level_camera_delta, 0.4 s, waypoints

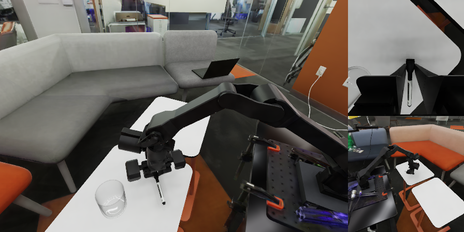R -36 530 359, -5 99 16, 94 0 33, 15. Camera 574, 3 60 80, 100 -6 0

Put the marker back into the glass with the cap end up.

R438459481514462526485
